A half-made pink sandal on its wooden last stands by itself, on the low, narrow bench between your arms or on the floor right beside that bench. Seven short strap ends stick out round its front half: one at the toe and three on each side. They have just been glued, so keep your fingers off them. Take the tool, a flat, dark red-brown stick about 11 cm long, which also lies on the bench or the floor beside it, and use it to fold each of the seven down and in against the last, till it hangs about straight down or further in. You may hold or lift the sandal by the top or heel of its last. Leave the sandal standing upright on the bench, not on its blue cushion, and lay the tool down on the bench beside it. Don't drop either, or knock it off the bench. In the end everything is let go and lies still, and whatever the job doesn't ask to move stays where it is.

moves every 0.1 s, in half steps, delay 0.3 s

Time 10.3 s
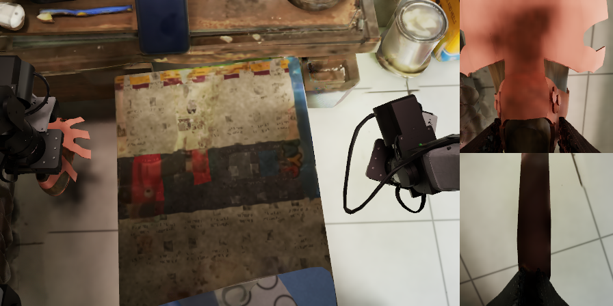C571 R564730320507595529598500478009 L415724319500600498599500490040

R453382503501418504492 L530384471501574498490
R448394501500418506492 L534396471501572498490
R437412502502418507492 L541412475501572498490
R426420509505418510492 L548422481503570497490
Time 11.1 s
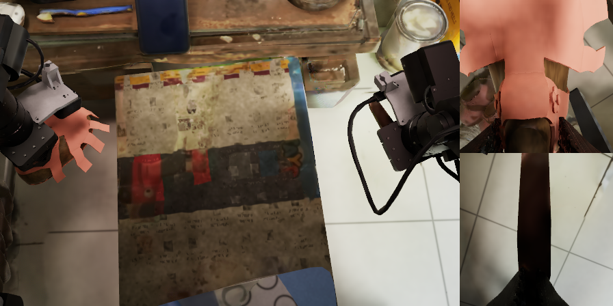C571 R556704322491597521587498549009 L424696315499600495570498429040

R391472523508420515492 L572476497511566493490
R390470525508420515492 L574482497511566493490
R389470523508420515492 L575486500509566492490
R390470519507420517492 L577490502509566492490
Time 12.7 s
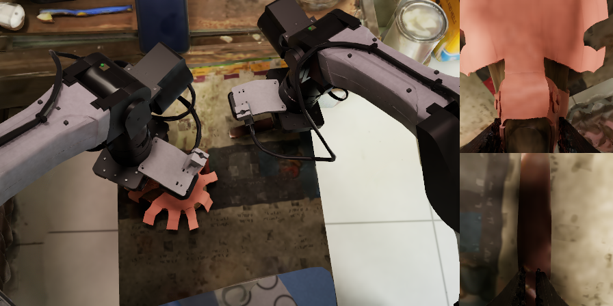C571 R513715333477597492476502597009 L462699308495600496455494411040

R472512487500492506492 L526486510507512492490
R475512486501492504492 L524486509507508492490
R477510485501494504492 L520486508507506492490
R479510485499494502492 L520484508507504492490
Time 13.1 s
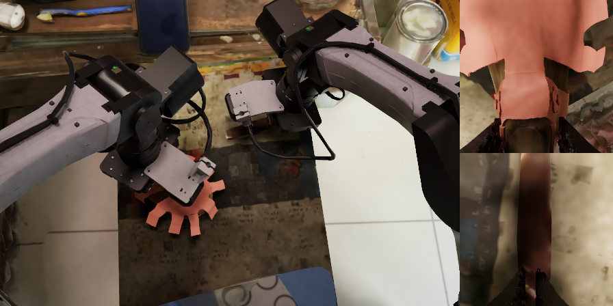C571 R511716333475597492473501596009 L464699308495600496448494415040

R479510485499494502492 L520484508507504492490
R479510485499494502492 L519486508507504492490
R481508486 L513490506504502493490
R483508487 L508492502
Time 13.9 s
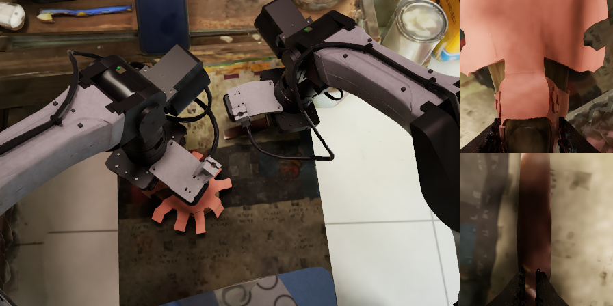C571 R511716333475596492473501596009 L467698309498600498445497416040

R483508487 L502492499
R483508487 L502494501
R483510487 L502494501
R483508487
R483508487
R483508487
R483510487
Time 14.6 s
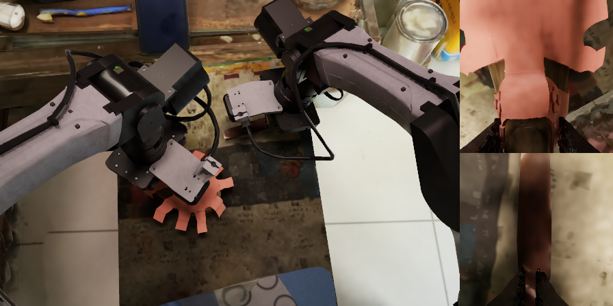C571 R511716333475596492473501596009 L467697309499600499445499416040

R492502493499498502532
R500496500500500500532
R501494498495500515523
R500492492489498530500
R495490488484496545500
R493488488482496553500
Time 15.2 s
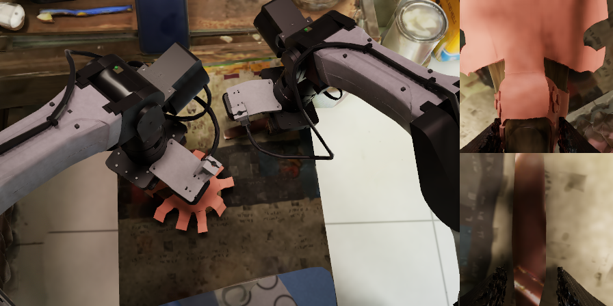C571 R510716334474596493473499596039 L467697309499600499445499416040

R491490487483496556500
R490490484483496556500
R488496484483496557500
R486500483483494557500
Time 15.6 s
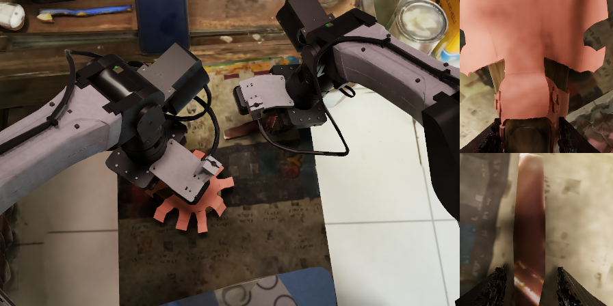C571 R511716334453587486472501596039 L467697309499600499445499416040

R486500483487494542500
R486500483492494527500
R491500487496496513500
R491502487498498508500
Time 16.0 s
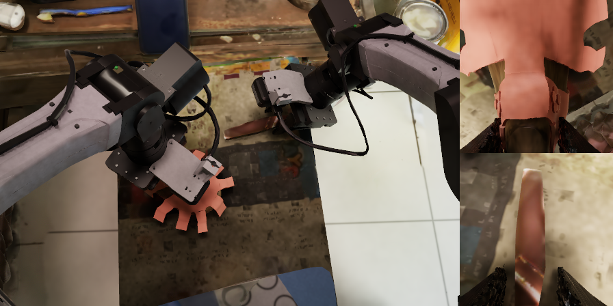C571 R511715334433571480472501596039 L467697309499600499445499416040

R493502488498498506500
R495502490
R498502491
R500502494
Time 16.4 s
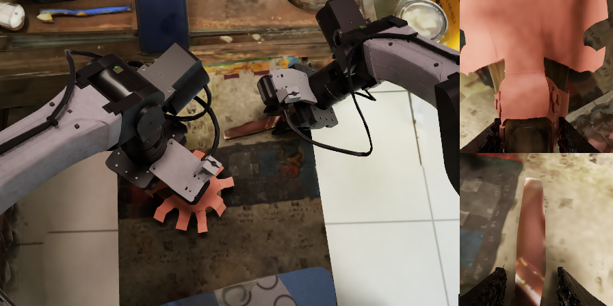C571 R510715333429568478471500596039 L467697309499600499445499416040

R500502494
R501502496
R501502496
R501502496
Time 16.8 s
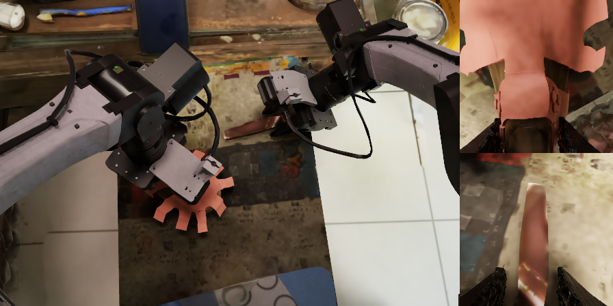C571 R509715333428566478471500596039 L467697309499600499445499416040

R501502496
R501502496
R501502496
R501502496
R501502496
R501502496
R501502496499500498460
R501502496499500498460
R501502502501500496483
R503502503501500496491
R503500503503500497491
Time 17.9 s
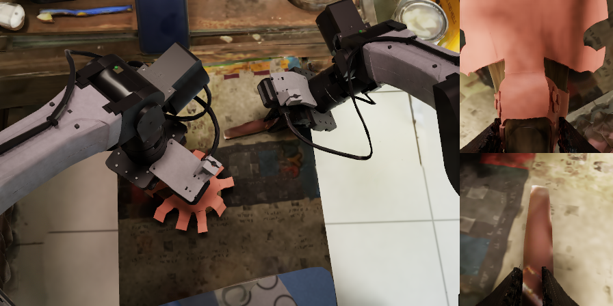C571 R509715332428565477470501596009 L467697309499600499445499416039

R503500503501500496491
R503500503
R503500503
R503500503
R503500503
R503500503
R503500503
R503500503
hold
R503500503
R503500503
R503500503
R503500503
R503500503
R503484503
R501468502
R498434499501498496492
R494402498501496496492
R475392486502486501492
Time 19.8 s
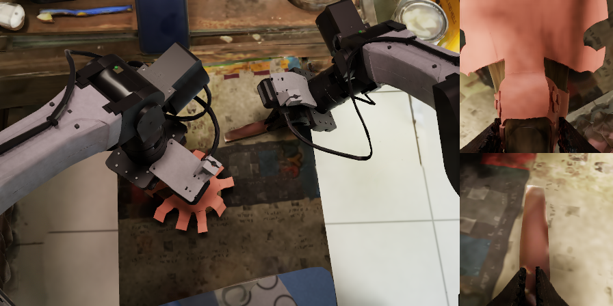C571 R509715332428565477470501596009 L467697309499600499445499416039

R455384476505476506492
R447388476504476514492
R449396476503478518492
R469416484499488516492
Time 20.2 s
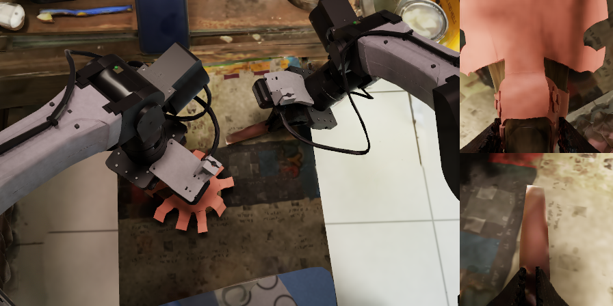C571 R508712330436572472465505594009 L467697309499600499445499416039

R482428497499496516492
R486436504499500518492
R484438506501502519492
R483436509501502519492
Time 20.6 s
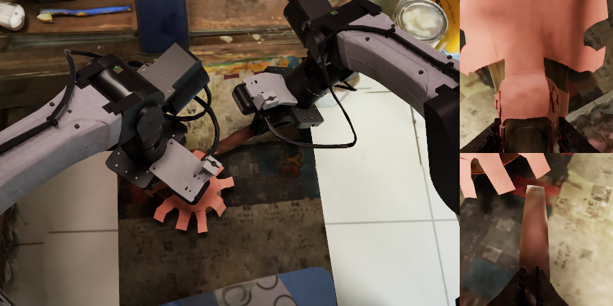C571 R504706326439572467456504590009 L467697309499600499445499416039

R483436509501502519492
R483438509501502519492
R484446506501502519492
R488456498499500516492
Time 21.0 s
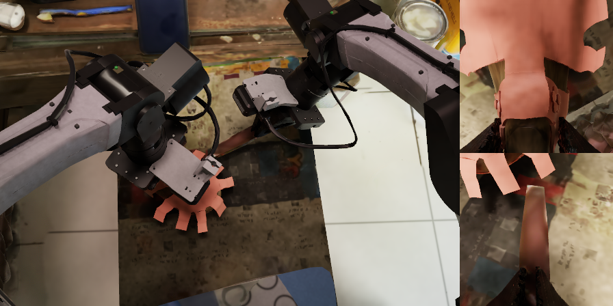C571 R504706326440572466456505590009 L467697309499600499445499416039

R490468497498500512492
R492482500498500508492
R498494501
hold
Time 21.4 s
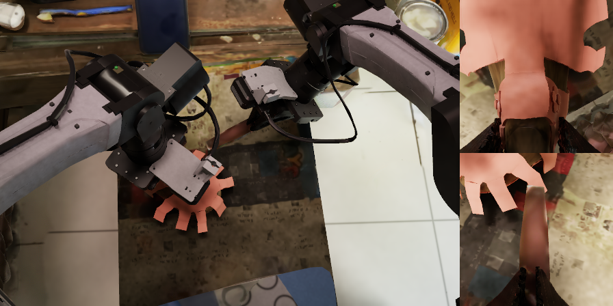C571 R502700326435569467455501590009 L467697309499600499445499416039

R501504502
R501504502
R501506502
R501506502
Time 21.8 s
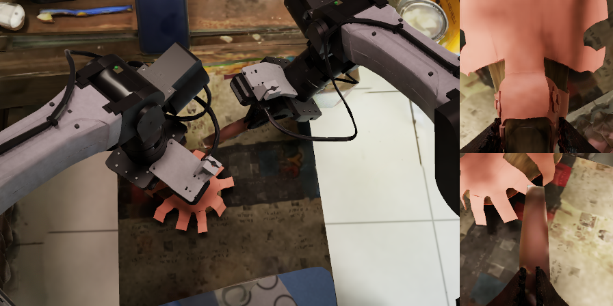C571 R501698326434567466455501589009 L467697309499600499445499416039

R501506502
R501506502
R501504502
R502506501
R500506500
R501506498
R501506498
R495524494506498487492 L509500492
R491542489514496475492 L518500482
R489548486515496471492 L515500484500496500490
R482546482514496473492 L510500488
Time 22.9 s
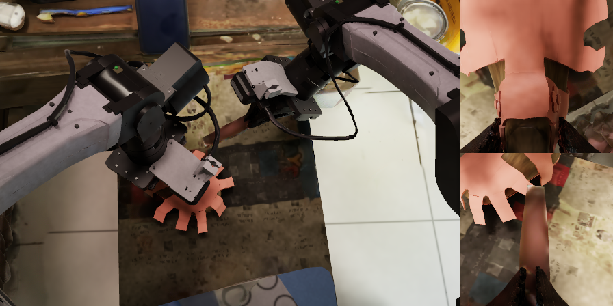C571 R501698327434567467456501590009 L467697309499600499445499416039

R476536474510494482492 L500500500500488500490
R475528472508494488492 L494500505500486500490
R476524468505492491492 L492500506500484500490
R480522469502494492492 L496500507500486500490
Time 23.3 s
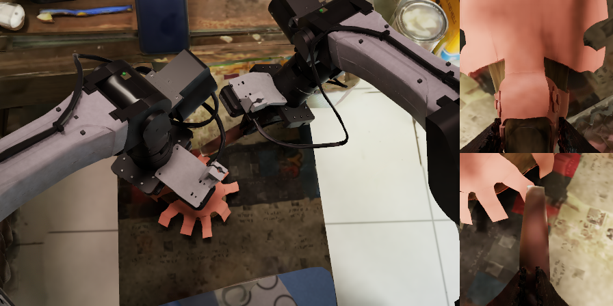C571 R498702324442575468452500588009 L469697308499600499445499416039

R488518478502496494492 L498500508502488499490
R495518488 L498500508502490499490
R498518491 L500500508502492499490
R500516492 L500500508502494499490
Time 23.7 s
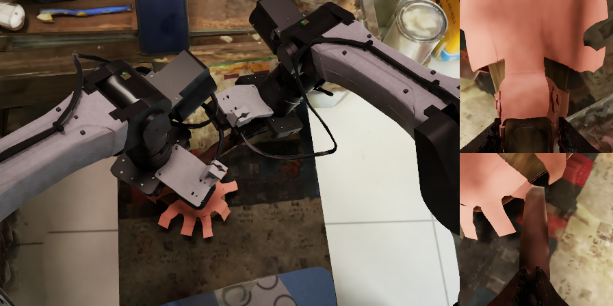C571 R495703321445577467448499585009 L469697307498600498448497414039

R506518500502504494492 L502500509
R509516505502506494492 L502500507502500499490
R512514510501506496492 L505500504
R512510516503508497492 L506500502502504499490
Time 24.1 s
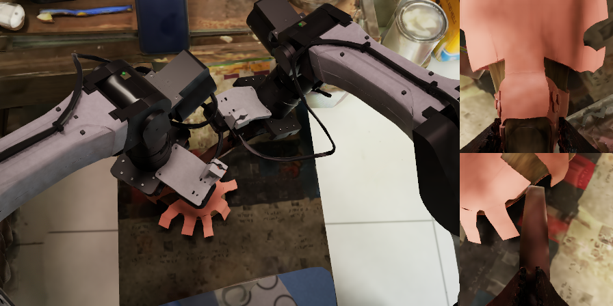C571 R495703320445577467448500585009 L468697307498600498450497413039

R514508517503508497492 L506500502502506499490
R517510520503508497492 L508500500502508499490
R517510520502508499492 L508500500502508499490
R514508517502506499492 L508500500502508499490
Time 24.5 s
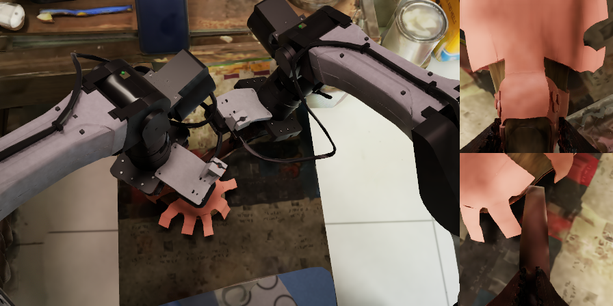C571 R496704320446577467449501586009 L468697307498600498451497413039

R509508511 L508500500502508499490
R506508506 L508500500502508499490
R505508506 L506500502502506499490
R505508506 L504500501
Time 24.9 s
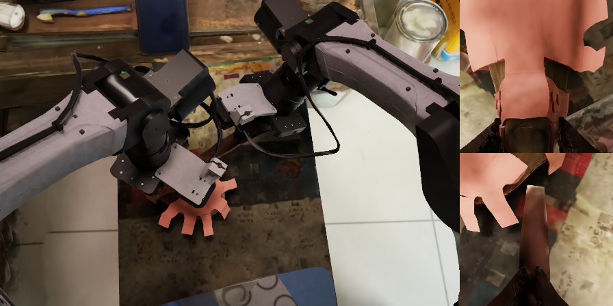C571 R497704322445577468451500587009 L468697307498600498450497413039

R505508506
R505506506
R503504503
hold
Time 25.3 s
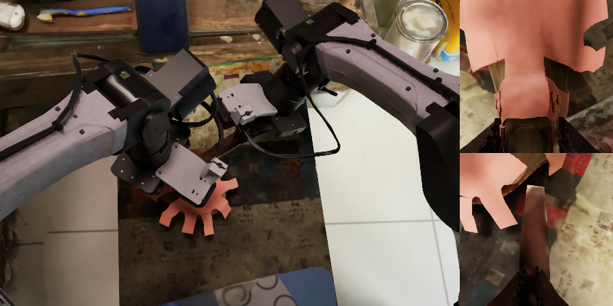C571 R498704322445577469451500587009 L469697308499600499449498414039

hold
hold
hold
hold
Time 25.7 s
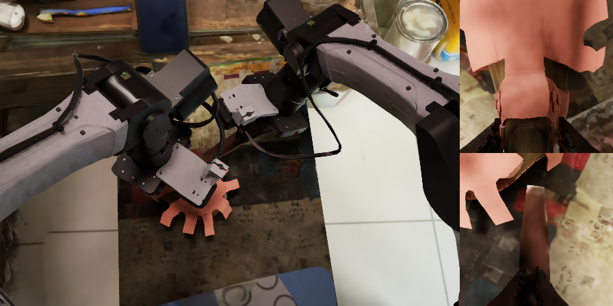C571 R498705323445578469451500587009 L469697308499600499448499415039

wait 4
R512496514500506500492 L507500490
R525496528500512500492 L516500482500496500490
R533496535500514500492 L513500485498490499490
R533498535500512500492 L504502495498482499490
R525496526500510500491 L474502524498476499490
R519496520500506500492 L452502542498476499490
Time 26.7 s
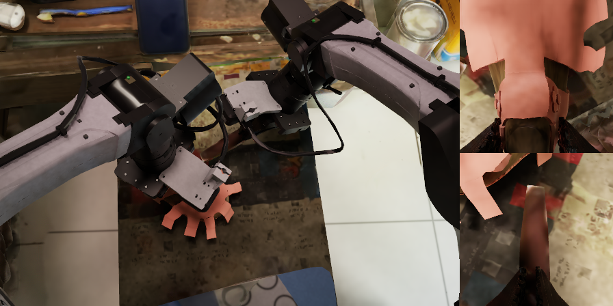C571 R501705326444578472456501590009 L471697306499600499447499415039

R511496512 L452502542498478499490
R485496487500494500491 L467502528498480499490
R461496463500486500492 L487502509498486499490
R452496452500482500492 L495502503498488499490
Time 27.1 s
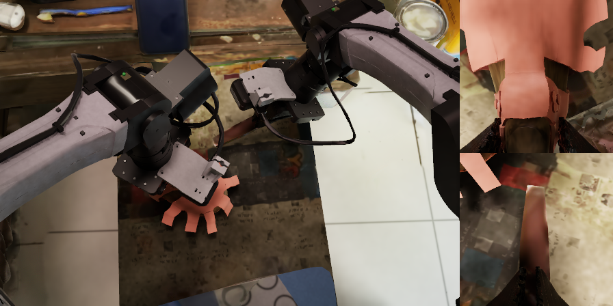C571 R505705330443578474460501592009 L466697310499600499457499410039

R444496443500478500492 L495502503498486499490
R462496461500486500491 L496502501498486499490
R476492474499492504491 L499502504501488498490
R483490480496494505492 L501502504501490498490
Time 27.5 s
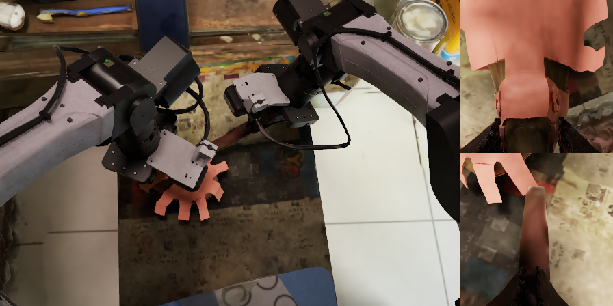C571 R501706326446579472455500589009 L464697311498600499459498409039

R486488485496496505491 L499504504498490499490
R506488508496504505492 L506504495498490499490
R527488529496512505492 L514504489498488499490
R546488549496518505491 L520504483498488499490
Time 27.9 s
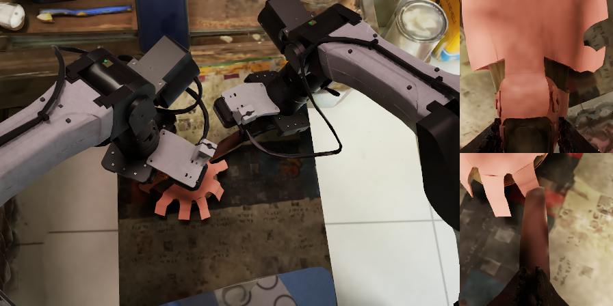C571 R499706324447580472453500588009 L465697311499600499461499408039

R541488544496516505491 L517504484498490499490
R533490535496514505492 L512504489498484499490
R521490521496508505491 L506504494498476499490
R511490512496504505492 L481504515498466499490
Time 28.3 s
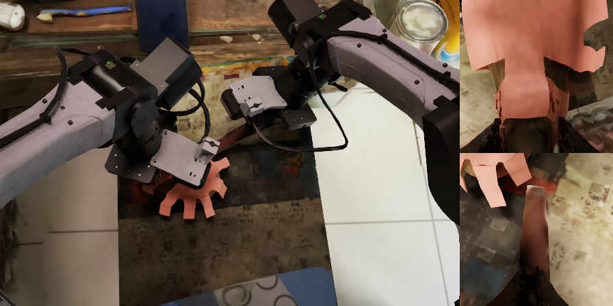C571 R505706330445580475459500591009 L466697310499600500467499406039

R508490509496504505491 L459504533498462499490
R486490490498496506491 L473504519498460499490
R467490471496490505491 L498504501498462499490
R468490469496488505492 L514504488498474499490
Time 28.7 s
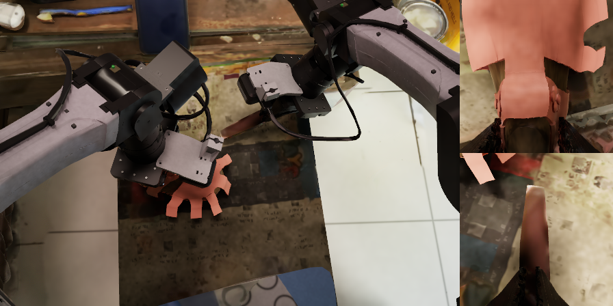C571 R508706333444579477463500593009 L465697311499600500478499402039

R459490463496486505491 L522504482498480499490
R462490461497486503491 L517504484498482499490
R466490467497488503491 L514504488498484499490
R476490476497492503491 L509504492498490499490
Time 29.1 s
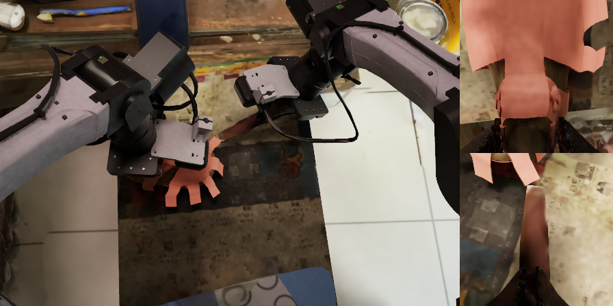C571 R505706330444579475460500592009 L464697312499600500494500400039

R482490482496494505491 L506504495498494499490
R485488487496496505491 L503504497
R487488488496496507491 L503504497
R494488494496498507491 L503504497
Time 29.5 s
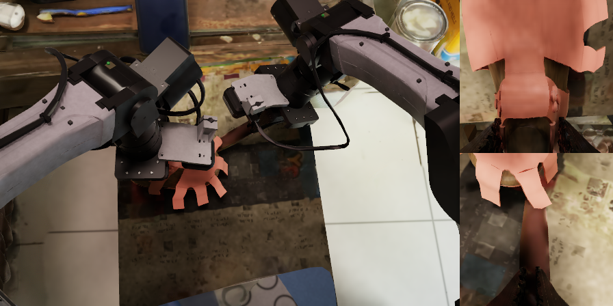C571 R502706328446580474457500590009 L466697311499600500500500400039

R498488499496500507491 L502504499
R503488505496502507491 L501504498
R508488509496504505491 L500504500
R508488509496504505491 L500504500
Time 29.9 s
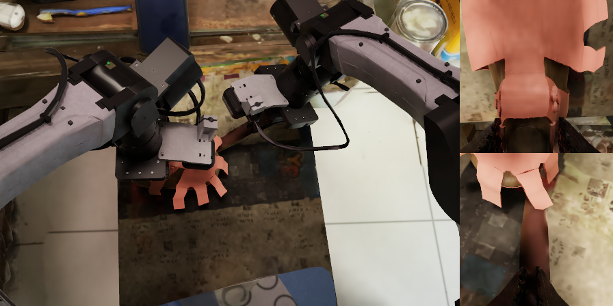C571 R502706328446580474457500590009 L466697311499600500501500400039

R511488512496506505491 L498504499
R514488515496506505491 L498504499
R511490512496506505491 L497504497
R508490509496504505491 L495504496
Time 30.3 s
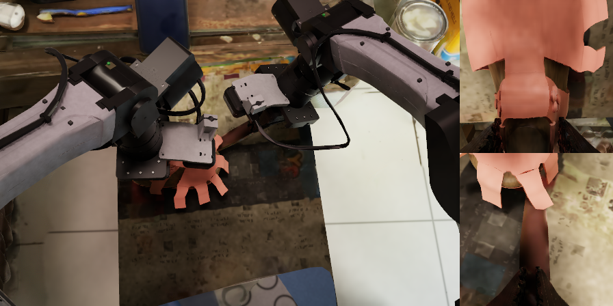C571 R503706328445580474457500590009 L466697311500600500502500400039

R505492506 L495504496
R503492503 L495504496
R503492503 L497504495
R503492503 L497504495
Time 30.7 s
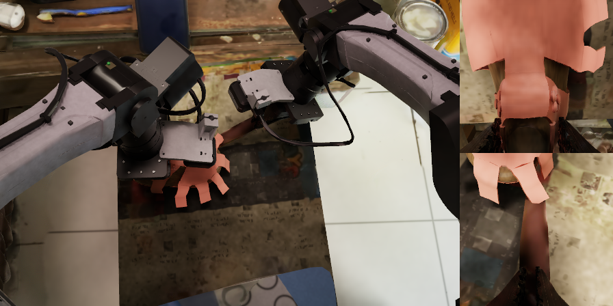C571 R504706329444579475459500591009 L466697311500600501502501400039

R501492502 L497504495
R499492502 L497504495
R498492501 L495504494
R498494501 L495504496
R495494503 L495504496
R495494503 L495504496
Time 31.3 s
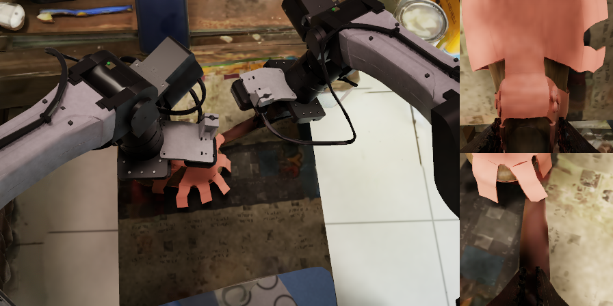C571 R505706329444579474460501592009 L467697311501600500501500400039

R495494503 L495504496
R495494503 L495504496
R511494518501506502491 L479504508497510503490
R528494533501510502491 L465504521497518503490
R529488534503512503491 L468504517497526503490
R523486528504508499491 L479504508499530504490
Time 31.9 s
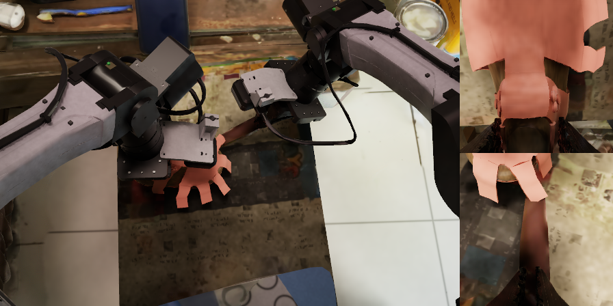C571 R505706329444578474460502592009 L467697311501600500500500400039

R502492499504498495491 L519500485499534502490
R486492483504492493491 L550494471505534497490
R465500456503484490491 L537492488505534497490
R450506437503476490491 L511492514506532495490
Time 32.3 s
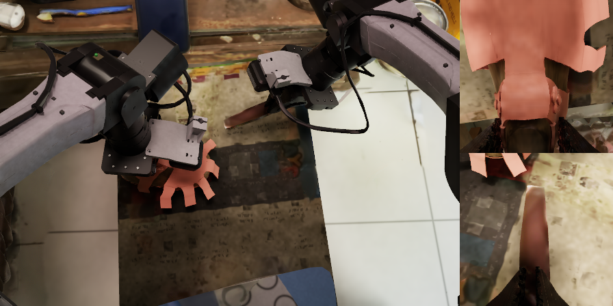C571 R509703335438575478467500594009 L461698312498600496488496401039

R459508444503480489491 L491492529506520495490
R464512445503482489491 L486492533507516496490
R471516451503482489491 L491492529507516496490
R484516464503488489491 L497492522507512496490
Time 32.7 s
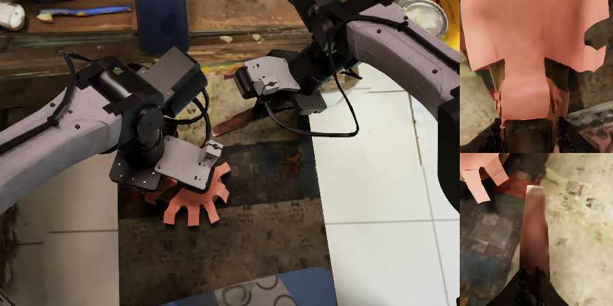C571 R501702329440575472458500591009 L465698309498600496471496404039

R492516472505490489491 L500492521507506496490
R502516486505496489491 L505492518507502496490
R509516492505498489491 L505492518507500496490
R509516492505498489491 L505492518507498496490
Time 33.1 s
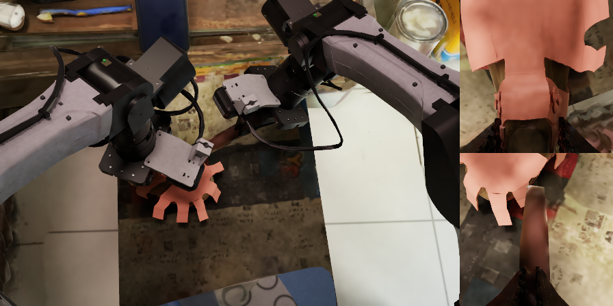C571 R497702324441575469453500588009 L463698310498600496464495407039

R509516492505498489491 L505492518507498496490
R529516513503506489491 L514492510507494496490
R552516537503514490491 L522492503507492496490
R568516558502522492491 L528492496507490498490
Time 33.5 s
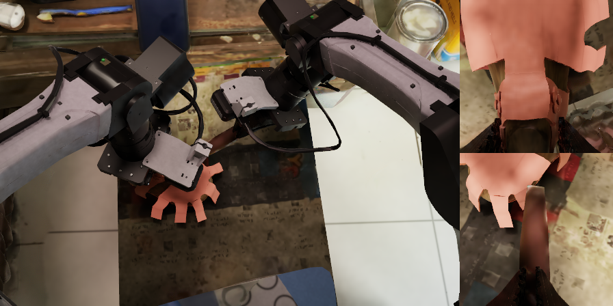C571 R497702324442575469453500588009 L463698310498600496464495407039

R563514553502520492491 L526492495505490497490
R554510543502516492491 L524492497505484497490
R539506529502510492491 L518492501505474497490
R528502517502506494491 L493492523505464497490
